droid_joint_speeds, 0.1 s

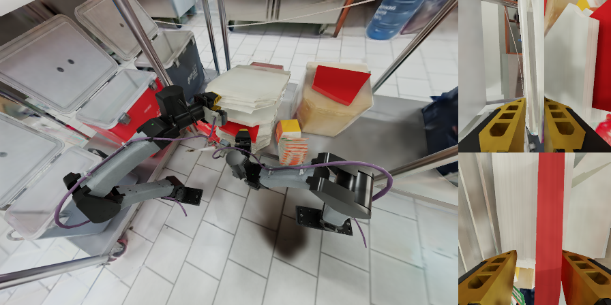R joints 74 107 56 40 71 -81, 268 37 194, 100 6 -7, 7 3 100, 53. L joints -29 61 58 -12 5 85, 316 136 339, 80 -55 -25, -27 5 -96, 18. Camera -75 -23 711, 43 19 -88, 18 -98 -12

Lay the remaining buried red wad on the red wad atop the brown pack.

[-0.04, -0.03, -0.01, -0.04, -0.06, -0.02, 0.44, -0.01, 0.01, 0.04, -0.06, 0.00, -0.03, 1.00]
